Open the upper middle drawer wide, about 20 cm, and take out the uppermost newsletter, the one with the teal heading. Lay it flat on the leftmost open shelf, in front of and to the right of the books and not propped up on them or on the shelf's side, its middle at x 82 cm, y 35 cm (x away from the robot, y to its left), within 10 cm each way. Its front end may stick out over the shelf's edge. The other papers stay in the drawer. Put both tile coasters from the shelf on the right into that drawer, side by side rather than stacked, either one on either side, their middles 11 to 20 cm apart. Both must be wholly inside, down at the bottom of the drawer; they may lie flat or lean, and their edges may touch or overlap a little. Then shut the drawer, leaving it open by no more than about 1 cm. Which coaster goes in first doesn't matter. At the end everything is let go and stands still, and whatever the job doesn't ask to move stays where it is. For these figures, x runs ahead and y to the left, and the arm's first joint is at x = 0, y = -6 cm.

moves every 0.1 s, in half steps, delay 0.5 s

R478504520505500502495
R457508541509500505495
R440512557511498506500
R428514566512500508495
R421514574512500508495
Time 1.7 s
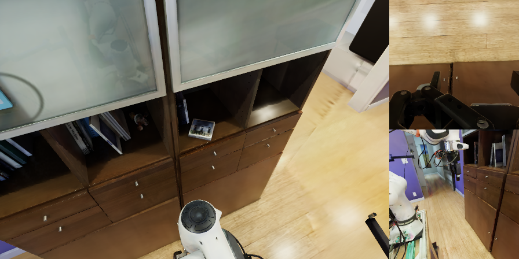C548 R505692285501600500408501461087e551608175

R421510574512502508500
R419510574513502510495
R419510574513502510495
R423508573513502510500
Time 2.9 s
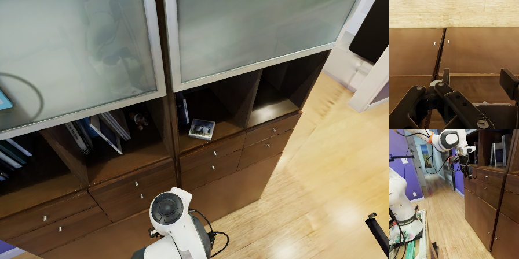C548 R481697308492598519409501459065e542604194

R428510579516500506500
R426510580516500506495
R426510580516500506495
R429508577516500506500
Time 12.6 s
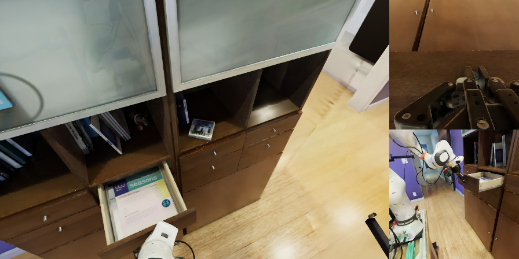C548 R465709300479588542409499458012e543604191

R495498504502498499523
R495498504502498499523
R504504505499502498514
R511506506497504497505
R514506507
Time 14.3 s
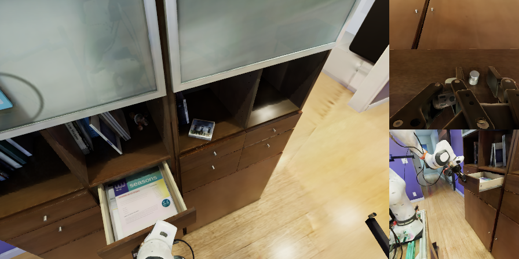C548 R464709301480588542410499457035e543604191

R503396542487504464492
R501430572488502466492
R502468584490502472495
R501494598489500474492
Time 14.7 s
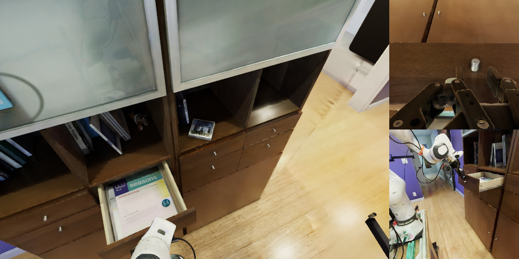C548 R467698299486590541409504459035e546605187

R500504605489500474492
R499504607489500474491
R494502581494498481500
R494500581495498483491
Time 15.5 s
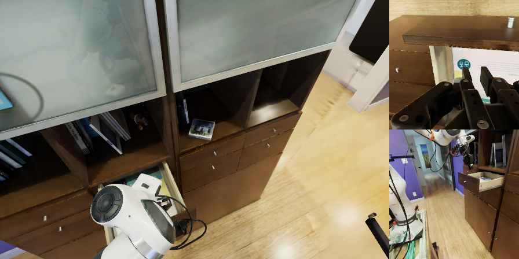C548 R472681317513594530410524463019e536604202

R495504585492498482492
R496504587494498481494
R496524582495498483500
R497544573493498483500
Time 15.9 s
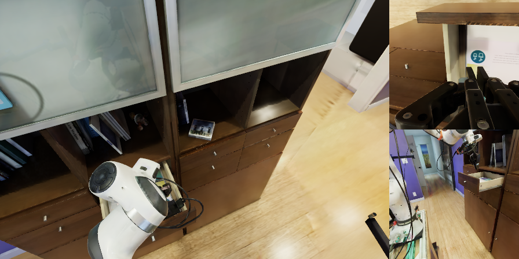C548 R473681328522594527412531463010e530605214

R498568551494498487500
R498582536495498489498
R497560519499496492498
R495556513502496495498
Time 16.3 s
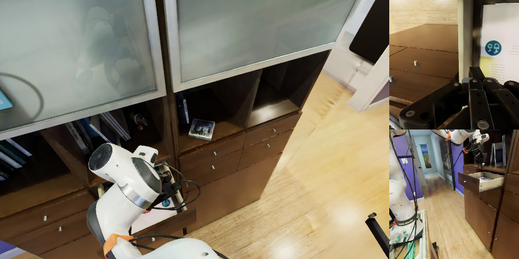C548 R475681339531592523415537464001e525609226

R492550512503498497498
R491552510
R491542510506498499498
R491540510506498499498
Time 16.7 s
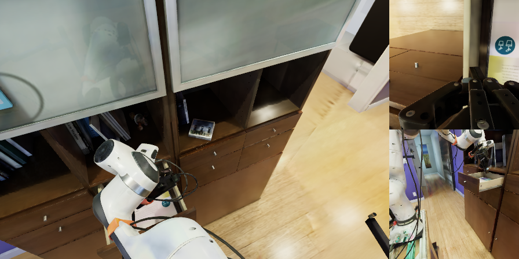C548 R476692345537591519417541463001e520614235

R492538508507496501498
R492536506507496501498
R493534503507496501498
R492530501507498501498
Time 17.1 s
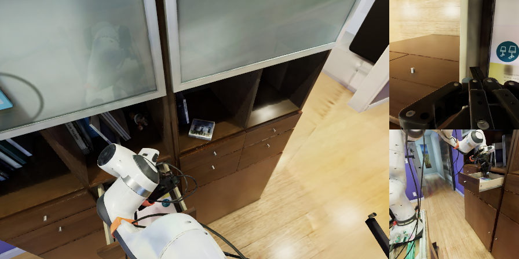C548 R477699346540590516418543462001e519616238

R492528501507498501498
R492526501507498501498
R493528503507496501498
R493524503507496501498
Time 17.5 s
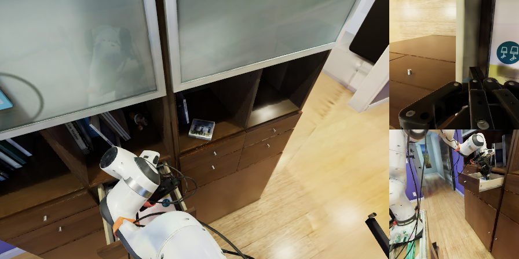C548 R477704347541590516419544461001e518618240

R490518502507496501498
R489512500507496501498
R489508500507498501498
R489508500507498501498
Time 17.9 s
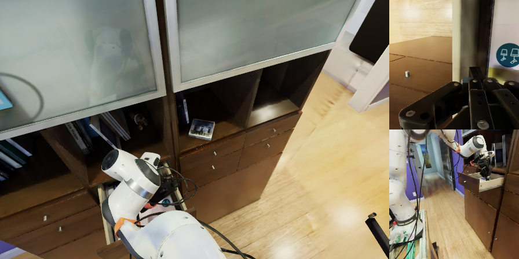C548 R478707347541590516419544462001e518618241

R489508500507496501498
R491508500507496501498
R494504496
R500500496
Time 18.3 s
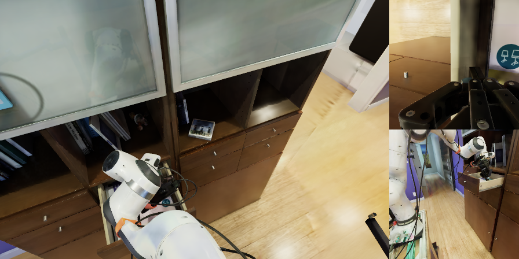C548 R478708347542590516419544461001e518619242

R503494497
R506492498
R504492498
R501496497
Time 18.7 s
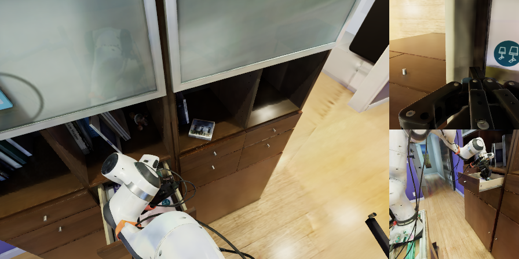C548 R476710348541589519419545462001e517619241

hold
hold
hold
hold
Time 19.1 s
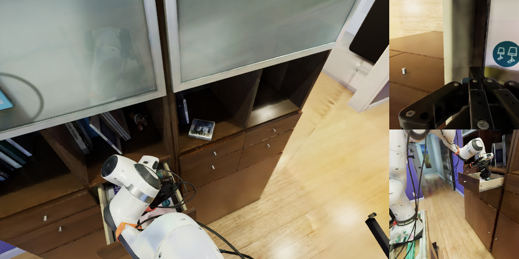C548 R476709347541589520419545462001e518618241

hold
hold
R503518503501500493498
R508530503503500488498
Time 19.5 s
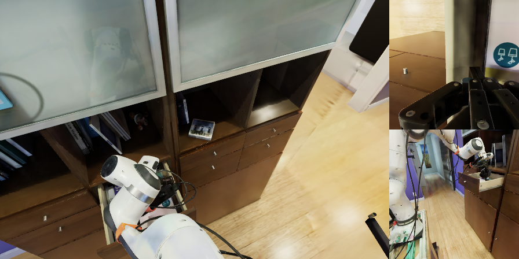C548 R477709347541589520419545462001e518618240

R508532503505502487498
R503538503503502492498
R502534504
R502528504
R502524506
R500522504
R498524505
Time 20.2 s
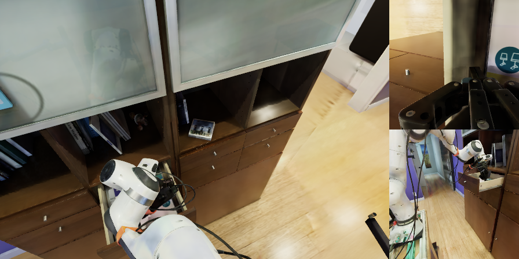C548 R478712347545587521422550462001e517618241

R498524505
R498524505
R498520505
R498520505
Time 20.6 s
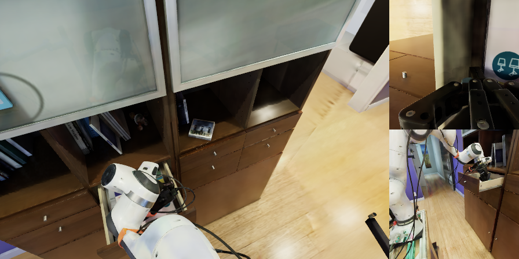C548 R478716346545586521422550463001e516619241

R498518505
R497518503
R499516503
R499516503
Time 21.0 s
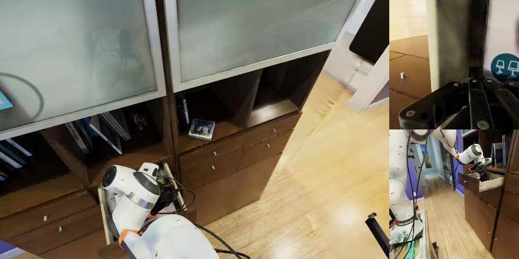C548 R478717346545586522422550463001e516619242

R499516503
R499516503
R487516495496502506498
R475516487492502512498
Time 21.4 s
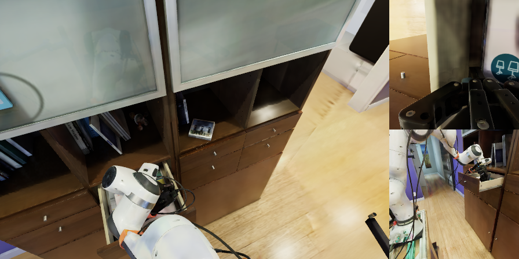C548 R478718347546586522422551463001e516619242

R464514478490502517498
R454514470487502525498
R445512463484500529498
R440512456480498530498
R441512454480498530498
R443512453480496530498
R454512459484496522498
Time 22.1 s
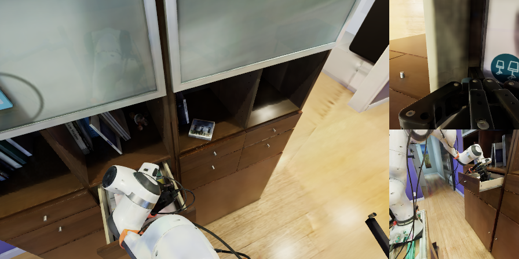C548 R477718347544587522421549464001e516619242

R465514465486496517498
R484494472484496522498
R495476474480496530498
R493472459477496538525
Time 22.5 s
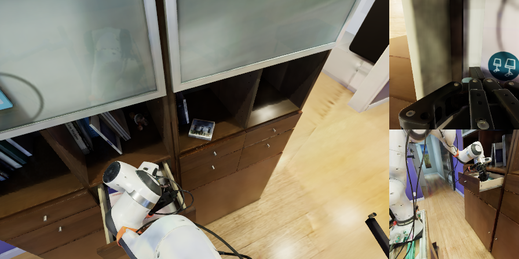C548 R471717344534592518416539463001e517618241

R492470447477496543525
R488478438479494542540
R484484437482494538540
R483488440484494533540
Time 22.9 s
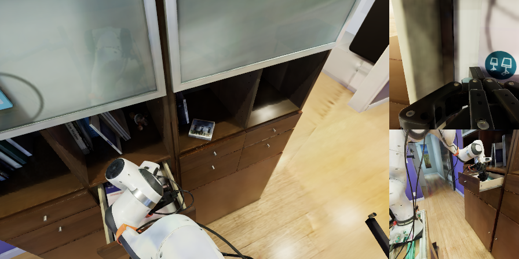C548 R469717343528595514413531461001e519617240

R481492447488494527532
R486490462492494521523
R488490468494494520536
R487490471492494521526
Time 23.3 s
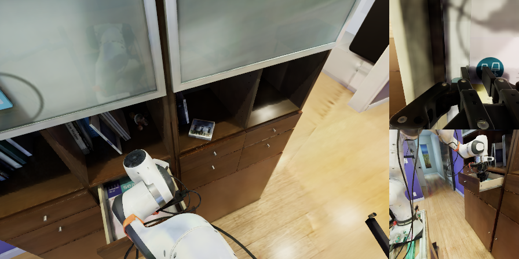C548 R468715338509600504409510460028e523615238

R487490471491494524522
R487490471491496524516
R487490471491496526507
R487488475494494520500
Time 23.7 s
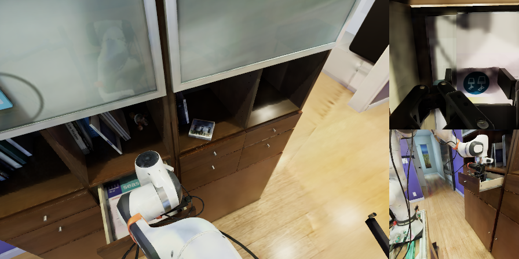C548 R467716333498600498409498460062e526613235

R489484481496494515500
R489482485498494512500
R488480488500494509500
R488480488500494509500
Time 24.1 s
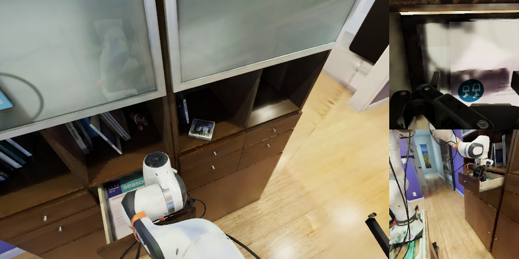C548 R466718330490599494409488460087e527612234

R491480489500494509500
R493482490499496507500
R499488492
R500494496
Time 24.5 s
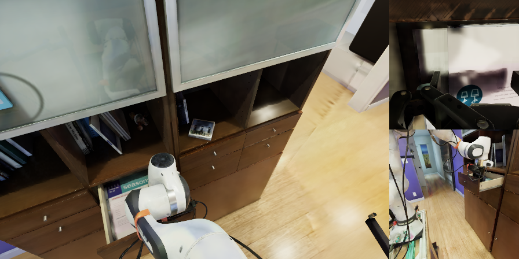C548 R466718329486599492410484460087e527612234

hold
hold
hold
hold
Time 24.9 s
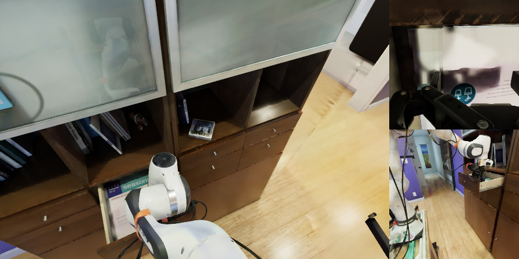C548 R464716328482598492411481459087e528611233

hold
R500510496
R501518493498500501500
R498524490497500503500
R493524490
R483516492499500507500
R473508492500500509500
R465504494500500511500
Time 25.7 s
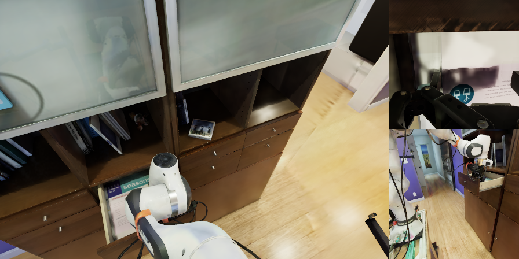C548 R465716327482598491411480458087e528611232

R462502493500502511500
R467496495498502512500
R467488490497500514500
R469478489496500517500
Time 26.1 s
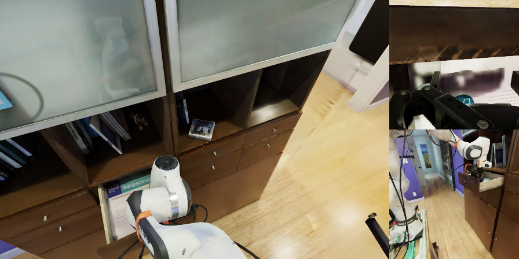C548 R464718324480597488412477459087e528611232

R470470487493500518500
R471460484492500521500
R472456481490498522500
R473452479487498525500
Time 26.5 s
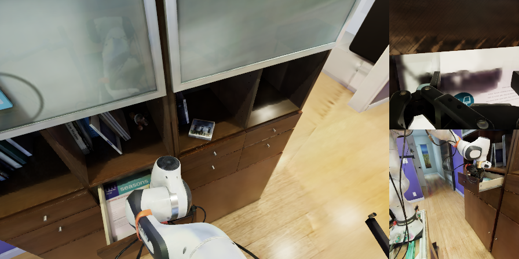C548 R462718323476596487413473460087e529611232

R473452479485498526500
R472452480484498529500
R470452480483496531500
R468452481480496535500
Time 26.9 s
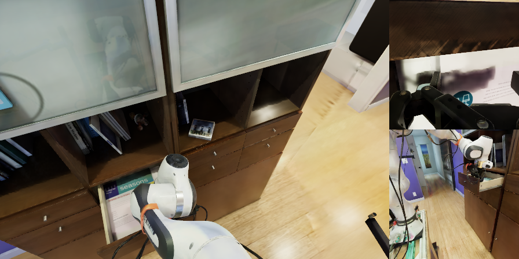C548 R461715324468594486415465461087e530610231

R464452483478496540500
R467456484477496543492
R475460493477496543493
R492468506478496540484
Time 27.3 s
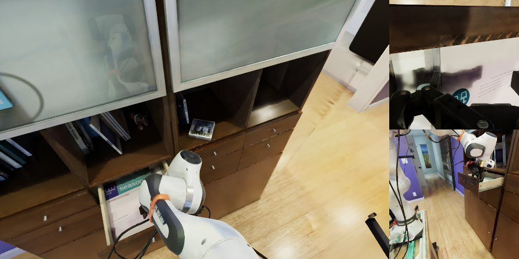C548 R462710323456588481420452463087e532610230

R503472516478498540490
R510480522481498537465
R512486523485498531474
R512490523487498525476
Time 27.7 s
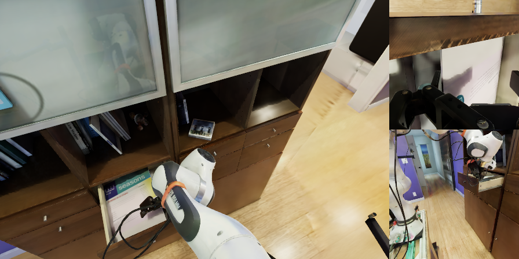C548 R459703320440575473432434468082e534610231

R506492519489496516486
R505492517488496518460
R508492518487496521460
R512494519486498523460
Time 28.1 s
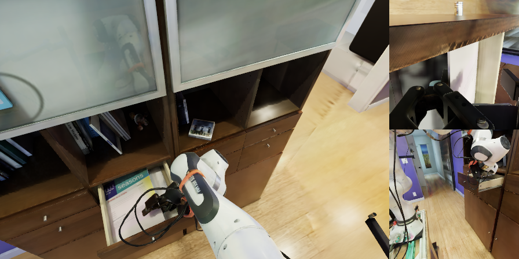C548 R460698320426559467447419475062e536611234

R512500519490498517470
R507502517491498510480
R502502514495498504490
R498498512
